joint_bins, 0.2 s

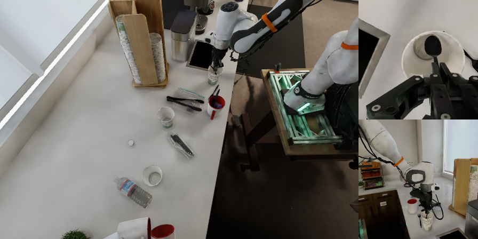R joints -17 8 -2 -135 0 143 -31, 478 -165 126, -2 -1 -100, -20 98 0, 8. Camera 695 539 857, 0 -45 -89, -100 1 0

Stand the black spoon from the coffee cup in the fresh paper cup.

128 131 128 128 128 132 128 0
